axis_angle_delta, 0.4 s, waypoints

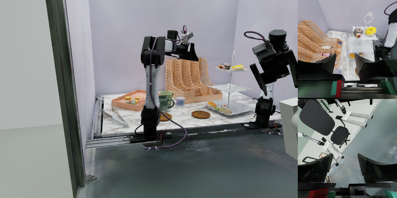R -282 -91 297, -76 56 -34, 65 61 -45, 88. L 343 -44 326, 21 -96 -16, -98 -22 1, 65. Camera -875 492 478, 93 -19 -30, -20 -98 0

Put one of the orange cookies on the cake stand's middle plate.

right position: 0.0 0.0 0.0
left position: 9.2 14.4 -7.4; rotation: 0.10 0.12 0.99 33.5; gripper: 6.6
